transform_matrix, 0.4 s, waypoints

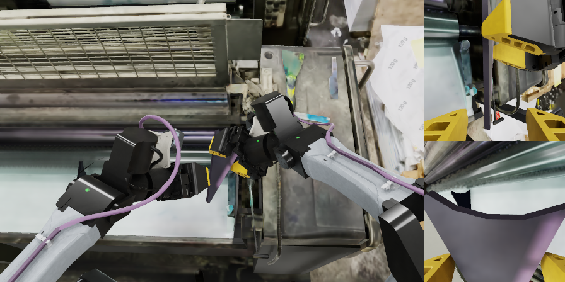R 306 37 113, 9 74 -66, -26 -63 -74, 65. L 236 91 171, 36 -61 -71, -10 -78 62, 43. Camera -5 -6 854, 43 9 -90, 4 -100 -8
right matrix: 0.962 -0.257 0.092 0.306 -0.238 -0.627 0.742 0.037 -0.133 -0.736 -0.664 0.113; gripper: 0.065
left matrix: 0.929 -0.100 0.356 0.236 0.149 -0.781 -0.607 0.091 0.339 0.617 -0.710 0.171; gripper: 0.043

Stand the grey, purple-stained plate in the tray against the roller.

right matrix: 0.971 -0.221 0.093 0.303 -0.211 -0.602 0.770 0.047 -0.114 -0.767 -0.631 0.126; gripper: 0.025
left matrix: 0.919 -0.087 0.386 0.241 0.171 -0.792 -0.586 0.091 0.357 0.604 -0.713 0.163; gripper: 0.044
